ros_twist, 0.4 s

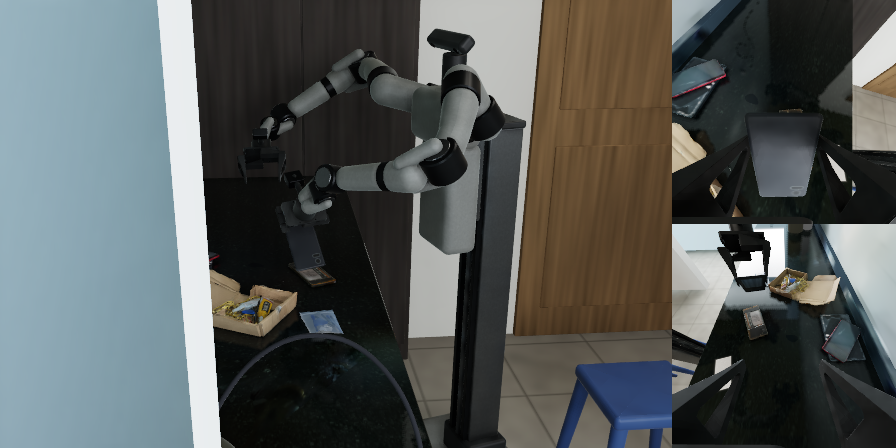R 394 -330 204, 21 79 -57, 96 -27 -2, 90. L 374 -66 153, -6 -73 -68, -100 0 9, 76. Camera 935 1691 827, -33 -88 -34, -94 35 0

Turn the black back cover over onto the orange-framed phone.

right_twist: {linear: {x: -0.001, y: 0.000, z: 0.000}, angular: {x: 0.00, y: 0.00, z: -0.01}}
right_gripper: {position: 0.090}
left_twist: {linear: {x: -0.049, y: -0.050, z: -0.094}, angular: {x: 0.98, y: -0.03, z: 0.07}}
left_gripper: {position: 0.071}
